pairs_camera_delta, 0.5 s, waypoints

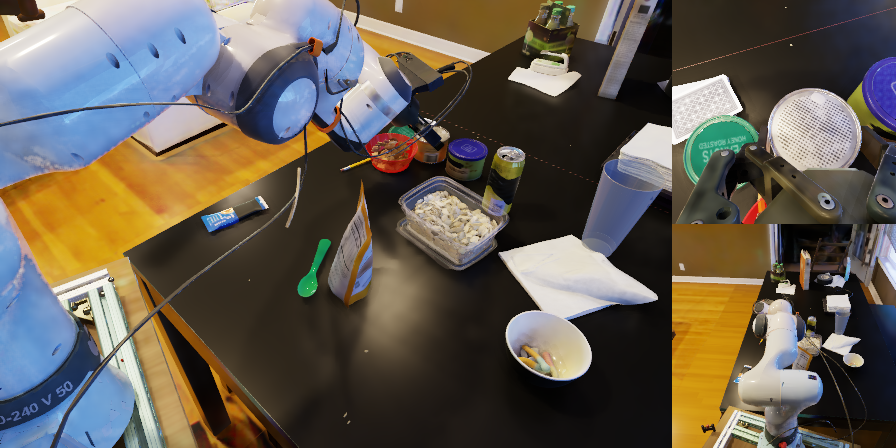R 228 -209 1092, 63 36 69, 40 61 -68, 88. Camera 623, -1 -75 -67

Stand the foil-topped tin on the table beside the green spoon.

position x=+5 y=+2 z=+4 rotation rx=-0.6 ry=+0.3 rz=-0.3
